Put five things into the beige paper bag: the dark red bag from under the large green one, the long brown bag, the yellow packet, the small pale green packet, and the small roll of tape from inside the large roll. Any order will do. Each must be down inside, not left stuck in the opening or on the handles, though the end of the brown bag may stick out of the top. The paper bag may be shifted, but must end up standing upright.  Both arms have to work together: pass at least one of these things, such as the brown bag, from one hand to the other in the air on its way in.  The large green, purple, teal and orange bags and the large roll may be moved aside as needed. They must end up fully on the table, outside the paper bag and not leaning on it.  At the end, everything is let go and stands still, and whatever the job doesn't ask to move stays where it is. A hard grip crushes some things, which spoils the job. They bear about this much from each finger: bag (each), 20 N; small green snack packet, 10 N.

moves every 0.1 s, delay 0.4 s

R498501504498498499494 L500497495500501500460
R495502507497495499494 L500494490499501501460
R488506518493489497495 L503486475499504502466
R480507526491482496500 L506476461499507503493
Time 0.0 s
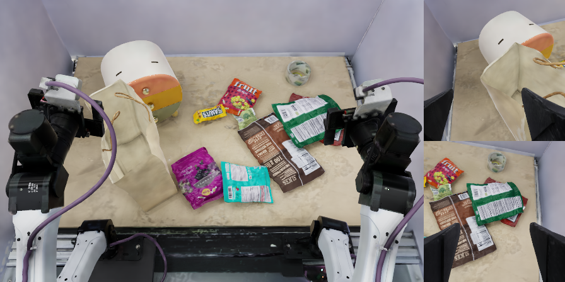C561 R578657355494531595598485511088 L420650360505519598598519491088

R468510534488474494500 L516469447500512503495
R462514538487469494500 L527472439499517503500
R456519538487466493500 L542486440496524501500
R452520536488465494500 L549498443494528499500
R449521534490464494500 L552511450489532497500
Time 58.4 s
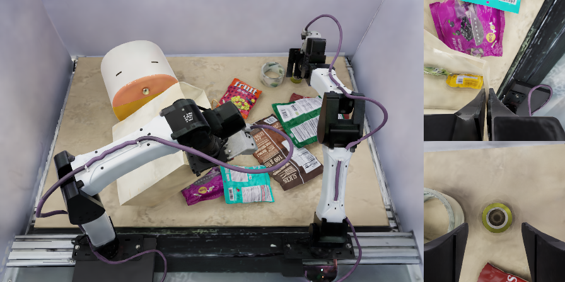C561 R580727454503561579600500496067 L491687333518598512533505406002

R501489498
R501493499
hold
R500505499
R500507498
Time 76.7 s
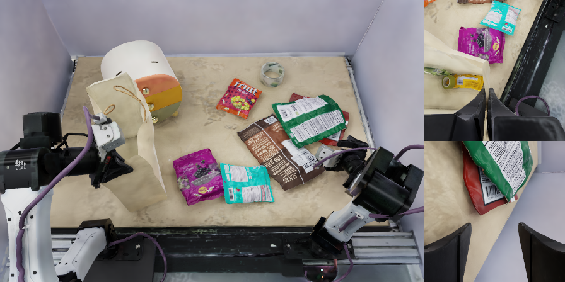C561 R607730375482542589523414545059 L452666326579552532542492410002

R498516495495501504500
R498513496496501504500
R499509497497501503500
R499506498498501502500
R500503499
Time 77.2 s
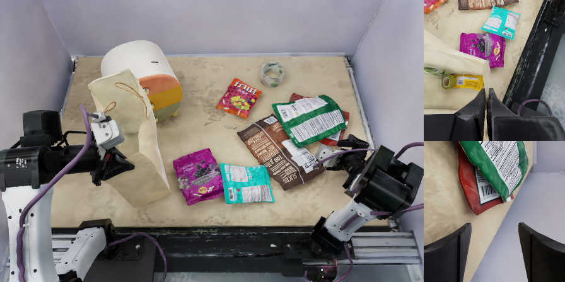C561 R607730375482541590522413544059 L453665328581549533541493409002

hold
hold
hold
hold
R501501500 L499502500
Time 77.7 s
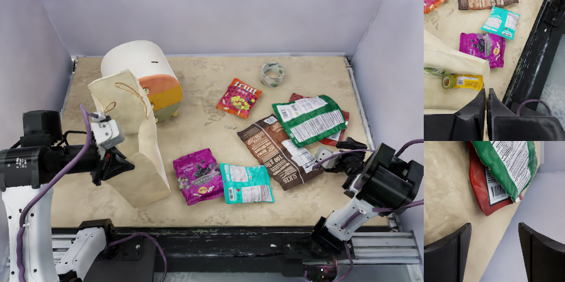C561 R607733375482543589524415546059 L453665328581549533541492409002

R501502501 L499504500500501501500
R501505506 L497509499500502501500
R501508510500501500500 L496514499500503501500
R500506518 L496516498501504500500
R500507523500502499500 L498516496500506499500
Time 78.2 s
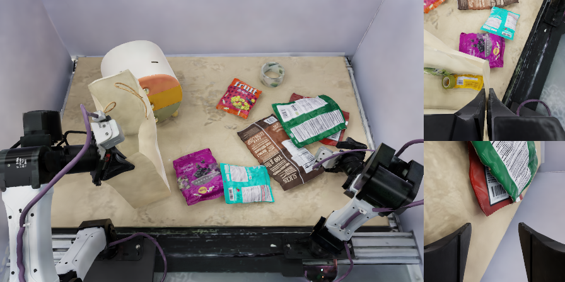C561 R607733374482543588525415546059 L453666327581549532541492409002

R500507524500500494500 L501513495501506499500
R500507522500498490500 L502510495501505498500
R502507514499498489500 L503506496501504498500
R503508508498498490500 L503502496501503498500
R503507503498499493500 L504499497501503498500
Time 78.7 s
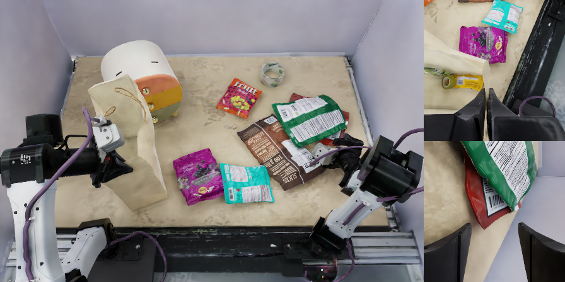C561 R606734379481541589523413545059 L451671328580551532542492409002

R503507502498500495500 L504499497500502498500
R503507501497500497500 L504499497500502498535
R503507500497501498500 L503499497500502498535
R503507500497501499500 L502499498500501498527
R503507500497501499500 L501501497
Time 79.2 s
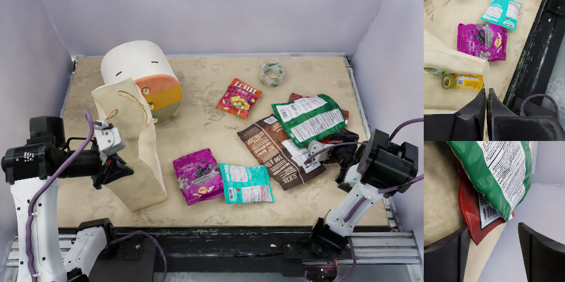C561 R605734385482541590512410543059 L451674328580551530539492408002

R503507500 L501501496
R502507499 L500502496
R500507498 L500502497
R500506497497500501494 L500502498
R500506497497500501494 L500501499
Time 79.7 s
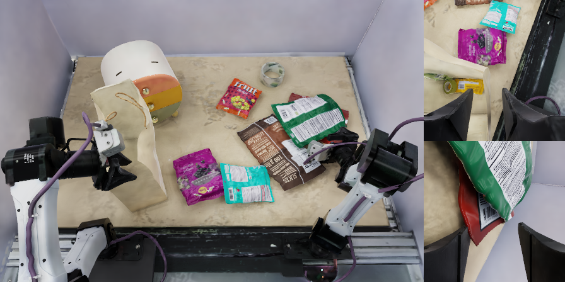C561 R605734386483541590509410543059 L452673328582549530537494407036

R500506497497500501487 L499501499
R500503498499500501487
R500502498499501501487
R500499500501500501487
R500498500501500500487
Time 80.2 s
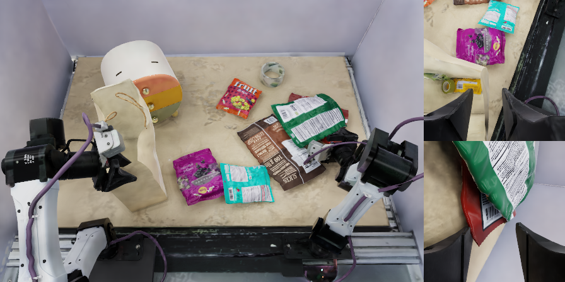C561 R605735386483542589508411544051 L452673327582549529537493407036

R501496501502500500487
R500494502503500500487
R500492503503500499491
R500491504504499499494
R500491503504500499500
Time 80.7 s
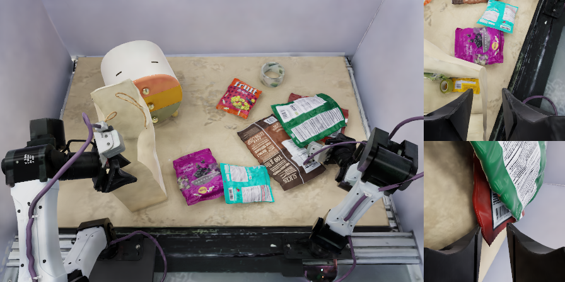C561 R605738385483545588510412547029 L452674327582549529537492408036

R501491503504500499500
R500492503503499499500
R501494502 L500496502
R500495502 L501492502
R499495503 L503480504
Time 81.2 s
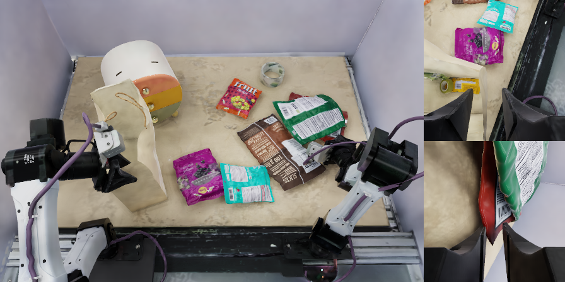C561 R605738384483545588511413547019 L452674327582549529537492408036

R499495503 L504471505
R500495502 L505472504
R500496502 L505476502
R499496502 L504482501
R499496502 L504482502
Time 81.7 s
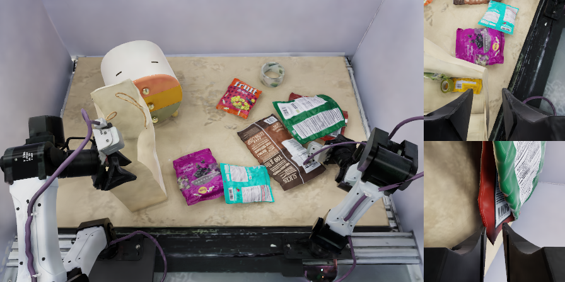C561 R605738385484545588511412547019 L452672327582549529538491408036

R500497502 L503484502
R500497502 L503486502
L502487503
L503487502
L502487502
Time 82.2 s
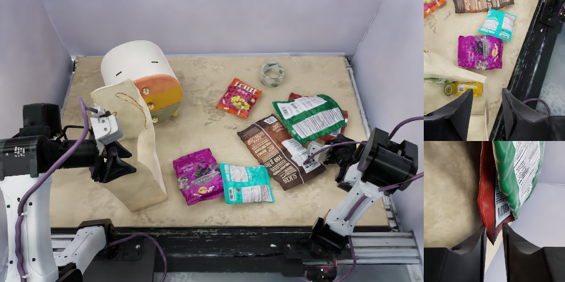C561 R605737385483544588510412546018 L454663328582549529537491408036

L502487502
R501500500500500499494 L502490503
R501500500500501500494 L501493502
R501501500500501500494 L501496501
R500502499499501500493 L500496502503500501500
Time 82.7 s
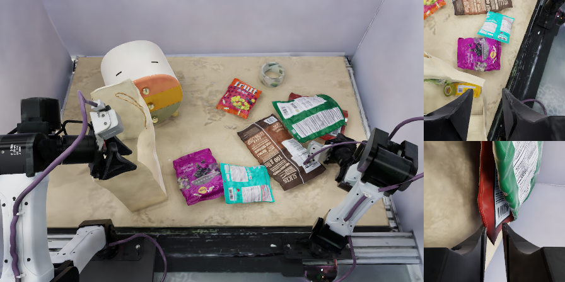C561 R605737385483543588510412545018 L454660328582549528538490408036

R501502499499501500494 L500495502503500501500
R501503498499501500494 L500495502503500501500
R501503498499501500504 L500496502503500501500
R501504498 L501497502
R501504498 L501499502
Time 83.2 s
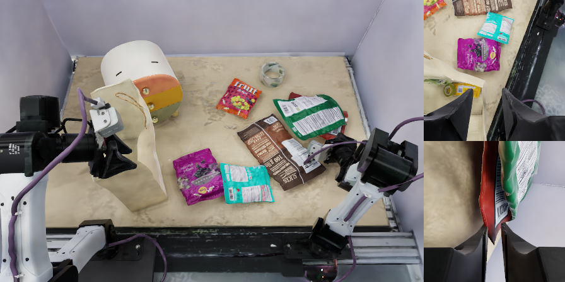C561 R605736385483543589509411545015 L455658329582549528538490408036

R500504498
R500504498
R500504498
R501504498
R501504498
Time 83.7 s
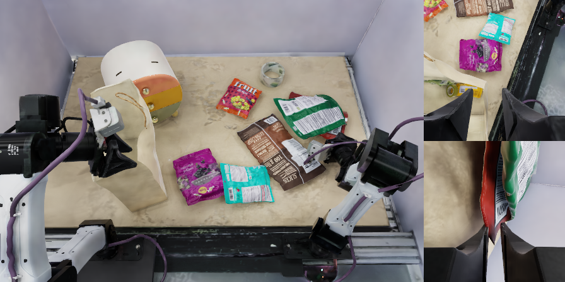C561 R605735386483542589509411544014 L455657329582549529538492408036

R500504498
R500504498
R500504498
R500504498
R500504498
R499503498
R499503498
R499503498
R499503498
R499503498
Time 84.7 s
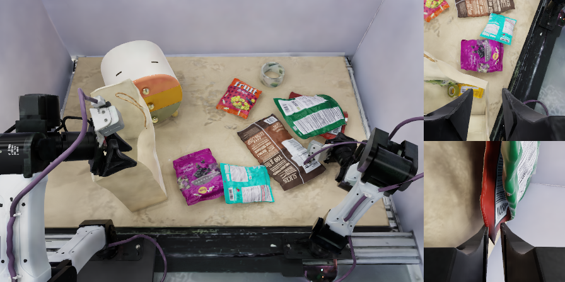C561 R605735386483542589509411544014 L455657330582549530538492408036

R499503498499500501504
R499503498
R499503499
R499503499
R499502499
R500502499
R499502499
R499502499
R499502499
R499502499
R500502499
R500502499
R500499499 L500498500498499499540
R500495499499500500500 L501496500497498499540
R499486497499500498500 L504489500494494496537
R499476496499500496500 L506482500491491494510
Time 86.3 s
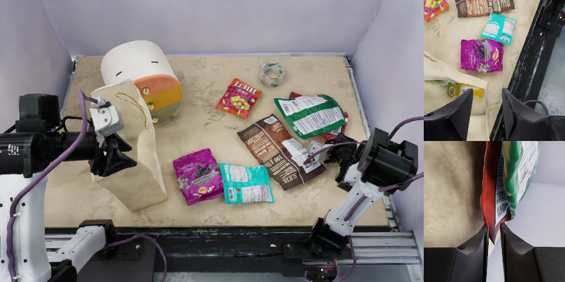C561 R605736385483542589509411544013 L455657330582549530538492408036

R499466494498500493500 L508473502488486490506
R500458494499499491500 L510466505487483488500
R500454496498498490504 L511463507484481486500
R500452498498496490500 L512461508483481484500
R500449498497495490504 L512461514481479483500
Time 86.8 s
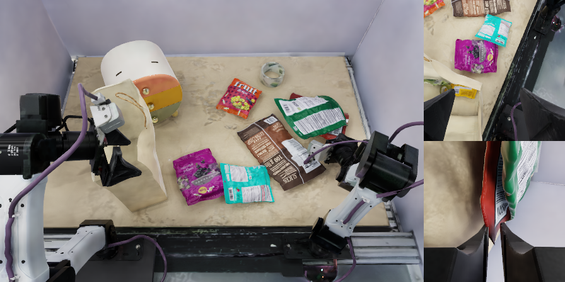C561 R605734384484544588509412546013 L456657329582549529540486410083

R499444497498494489500 L512463519480479482500
R496439492498494489504 L513465526479478481500
R493436489499494490500 L513466533479477481500
R490434486499494491500 L513466538479477480500
R488433484500495492500 L513465541480477479500
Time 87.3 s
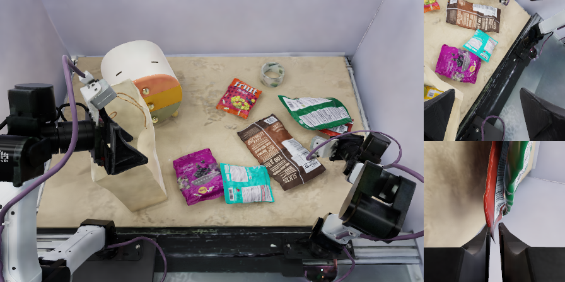C561 R605722379487553584505416554009 L461645329584542535552459425084

R484430483502495493500 L513464542481477478500
R480426485505495493500 L513464542482477477500
R472421488511495493500 L513462540483477477500
R466419491515495493500 L512461540484477476500
R460417493522496495500 L511462541484478476500
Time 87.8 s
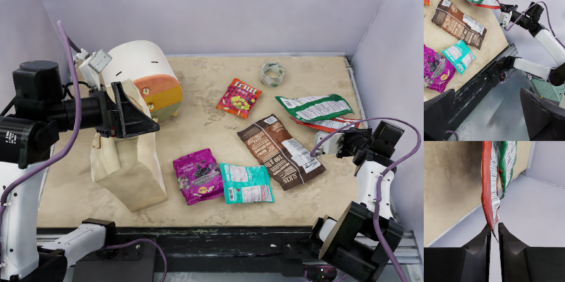C561 R602704372488561578498421562008 L466638339583537542554428457084

R458411495527497497500 L510462541485478475500
R457408499531497499500 L507463537488480477500
R458404502532497500500 L506464532491483479500
R459403509532498499500 L503468524495486483500
R461402514533500498500 L501472519499489487500
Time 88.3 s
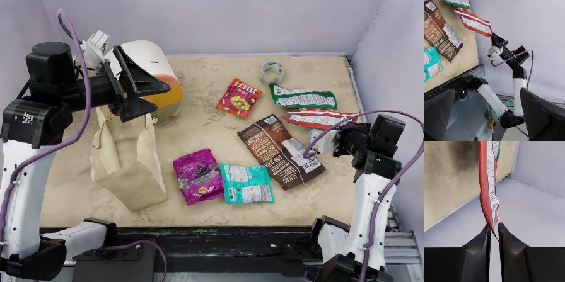C561 R592687365487560579493420560009 L472632351580532551542410490084

R459403516532501499500 L499475513502492491500
R459404515532503500500 L498479509504494494500
R457405510530505503500 L498482507505496496500
R456405504530507507500 L498484506506497498500
R457405492529508512500 L498484506507497498500
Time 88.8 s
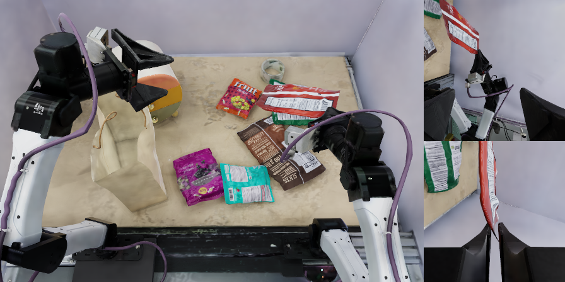C561 R568665364477542588485409539009 L475626360576526559522403514084

R461407483528509517500 L498485505507497499500
R471413477525510520500 L498485504506498499500
R480422475521510522500 L498488502505498499500
R495436480516510521500 L499493501503499499500
R504446485513510520500
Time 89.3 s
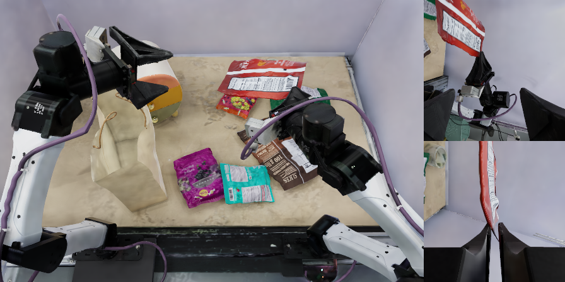C561 R542648366471528591476405522009 L475624361575524561518403515084

R512454491511509518500
R513459495509507517500 L500503499
R511463496508504516500 L500503499
R509464497508502515500 L500503499
R507466497508501515500 L500503499
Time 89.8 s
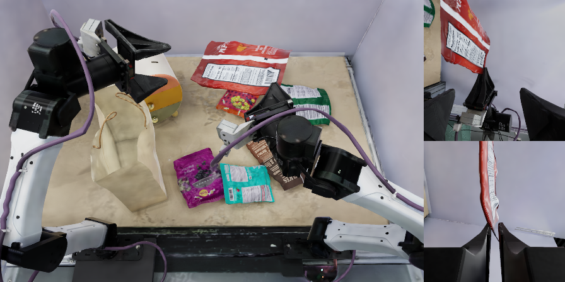C561 R530635359472514595483402509009 L475620362575519563517402510084

R507466497508501515500 L500503499
R506468497507500514500 L500503499
R505475497506500511500 L500503499
R503483497504500508500 L500502499
R502491498503500505500
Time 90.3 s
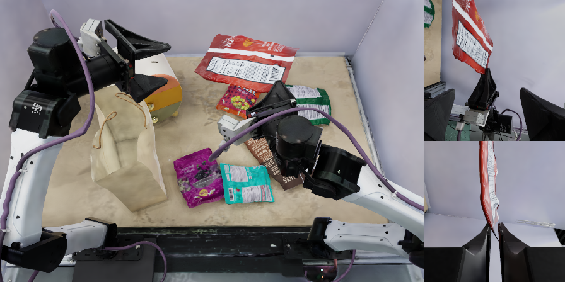C561 R531633358476512596485401508009 L475620362575519564517402510084

R500496499
hold
hold
R499503500
R499504500
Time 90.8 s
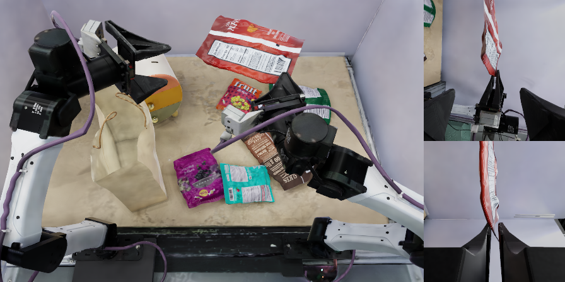C561 R533625358476503597498400502009 L475621362575520563517402510084

R499504500
R499504501 L502502503
R499504500 L504502507500500499500
R498504501 L510505517501499496500
R498504501 L516507527503499494500
R499504500 L523507534504498493500
R499504500 L527503538505498492500
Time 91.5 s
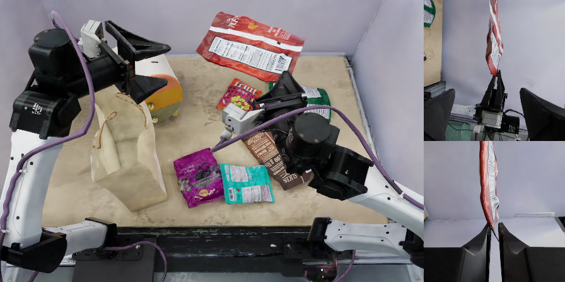C561 R533624358476501597500400501009 L475621362575520563517402511084

R499503500 L528499538505498494500
L528497536505498496500
L518494527504497497500
L517492522504497498500
L514486518506497497500
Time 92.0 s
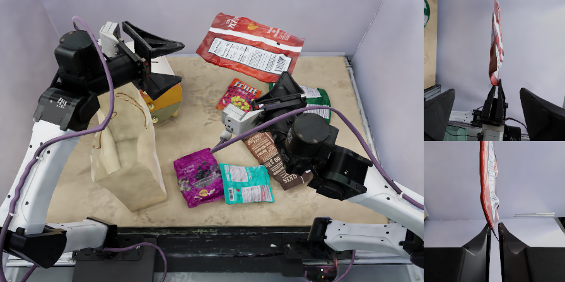C561 R533625358476502597499400502009 L481626369576517563513401511084

L515484517506498497500
L512487515505499497500
L510489515504499498500
L508488513504499498500
L509487511505499498500
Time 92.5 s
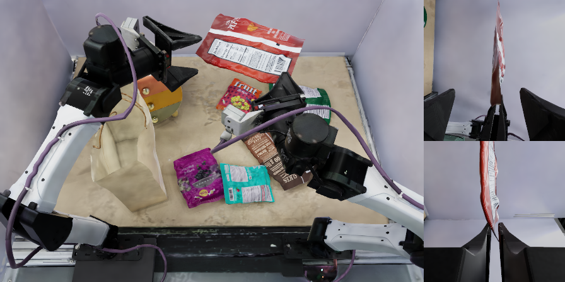C561 R533625358476502597498400502009 L491630378575516564511401512084

L509487510505499498500
L509489510504499498500
L507488510504499498500
L506488509504499498500
L505488508504499498500
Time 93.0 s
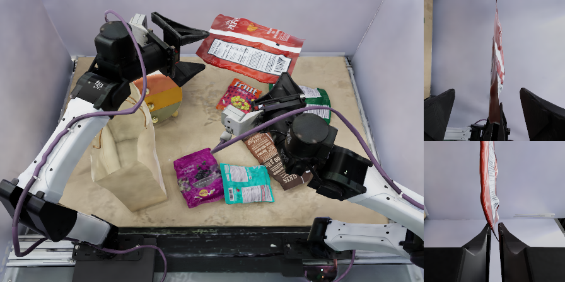C561 R533625358476502597498400502009 L494630382575515564510401511084

L504488507504500498494
L503487506504500498494
L503487505504500498487
L502487504504500498487
L502487504504500498487
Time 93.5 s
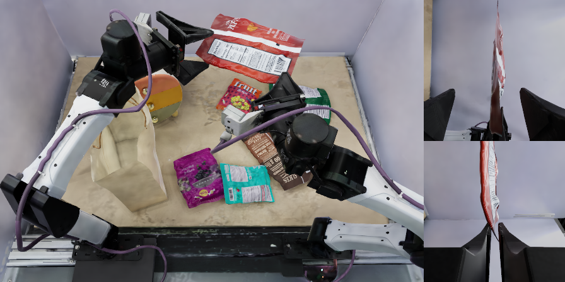C561 R533625358476502597498400502009 L496631384575515565510401511083

L502487504504500498487
L502489503503500499487
L501493502502500499487
L500498501501500500487
L500501500500500500487
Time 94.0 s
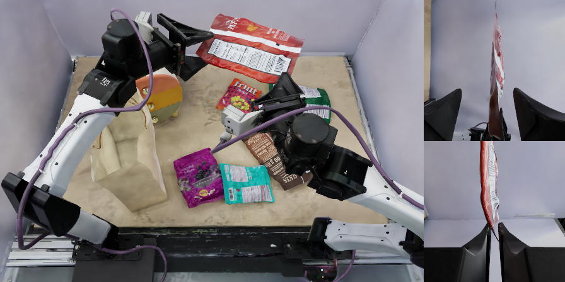C561 R533625358476502597498400502008 L497630385575514565510401510064

L500502500500500501487
L500503500500500501487
L500503500499500501487
L500503500499500501487
L500503500499500501487
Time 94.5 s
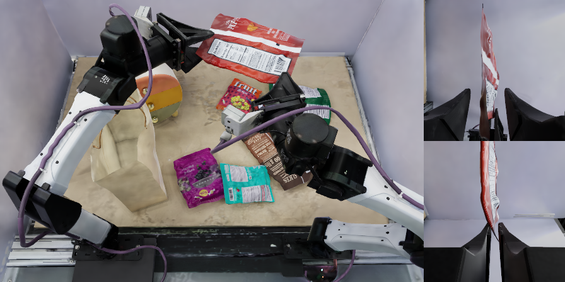C561 R533625358476502597498400502008 L497627385575511565508401507043

L500503500499500501487
L500502500500500500488
L500502500500500500491
L500502500500500500495
L500502500
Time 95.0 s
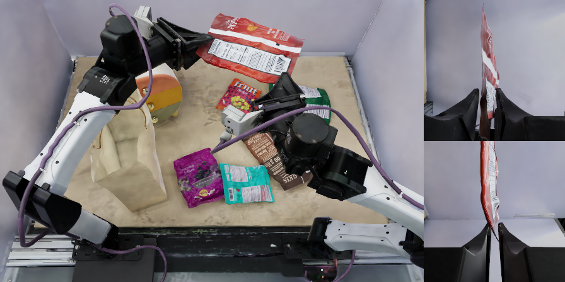C561 R533625358476502597498400502008 L497627385575511565508401507019

R500500500500500500504 L500502500
hold
L500502500
L500502500
L500502500500500500496
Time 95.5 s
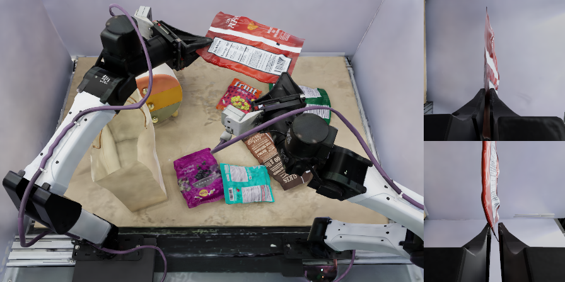C561 R533625358476502597498400502008 L497627385575511565508401507005

hold
hold
hold
hold
hold
L499500499499500501504
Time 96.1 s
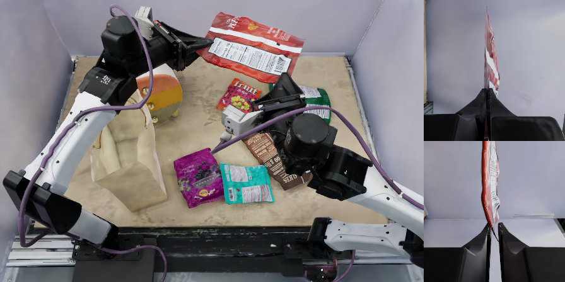C561 R533625358476503597497400502008 L497628385575511565508401507001

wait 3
R500499500500500500540
R500499500500500500540
R500499500500500500532 L499498500
L500493500
L500490500503500498500
L500490501503500498500
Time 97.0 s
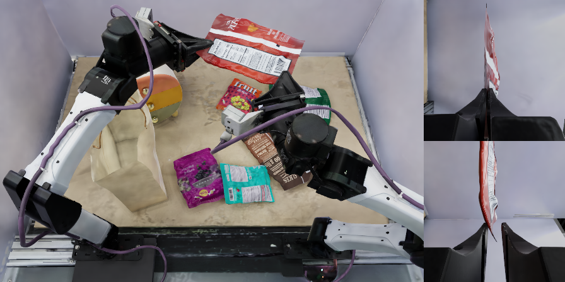C561 R533625358476503597497400502031 L497629385575513565509401509001

L500490501503500498500
R502499496 L500492501503500498500
R504499492 L500495501
R511500480 L500497501
R521500471
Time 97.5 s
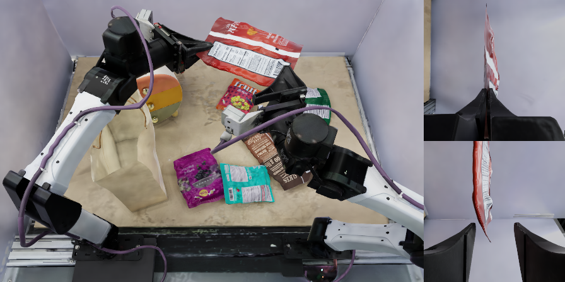C561 R533625358476503597497400502048 L497630385575514565510401510001

R530505471498502502509 L496498498502500501500
R537512477496504505509 L491496495503500503500
R532524496491506513506 L478489485508500508500
R523534511487505521500 L467481475512501513500
R513540520484503529500 L453471459517501518500
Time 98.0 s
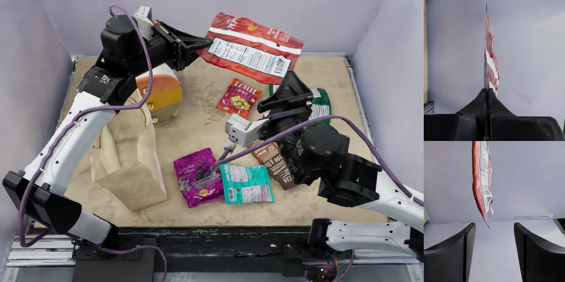C561 R533623352472500596501400501048 L497628385575511565509401507001

R505544524481500535500 L446464446522503521500
R498546521480496540500 L444469437523503524500
R496545518479494543500 L446478435522504526500
R493547516478493545500 L449489437520502528500
R491549514477493545500 L452496439518501529500
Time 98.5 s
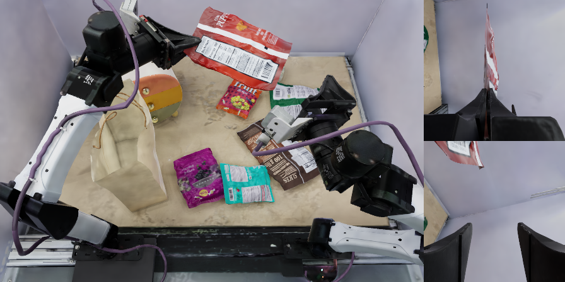C561 R550622349478498598527404504057 L490624383573512567518402498001

R489550513476492546500 L456501439518499529500
R487550512475492546500 L459503438518498529500
R488549510474492547500 L464509440516496530500
R488548508473492547500 L467514444515494530500
R489546505472493549500 L471523454511491531500
